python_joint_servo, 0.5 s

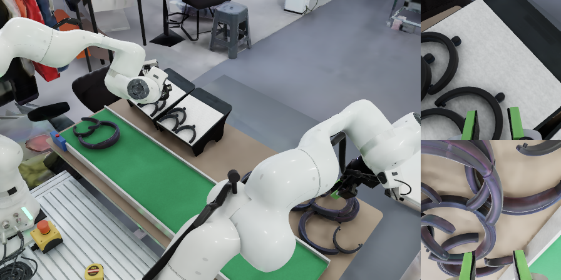R joints -5 42 -12 -56 27 83 53, 693 -465 162, -16 37 -92, -92 -40 -1, 31. L joints 18 7 -37 -123 78 131 -131, 642 331 157, 61 52 -60, 76 -60 26, 25. Camera -104 -720 1051, 52 52 -67, 71 -71 0
right.servo_j([-0.090, 0.734, -0.216, -0.985, 0.475, 1.457, 0.917])
right.gripper.move(0.031)
left.servo_j([0.317, 0.120, -0.651, -2.154, 1.361, 2.284, -2.290])
left.gripper.move(0.025)

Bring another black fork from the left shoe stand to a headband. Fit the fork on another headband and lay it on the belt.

right.servo_j([-0.072, 0.695, -0.216, -1.128, 0.473, 1.566, 0.880])
left.servo_j([0.312, 0.177, -0.649, -2.126, 1.394, 2.265, -2.315])
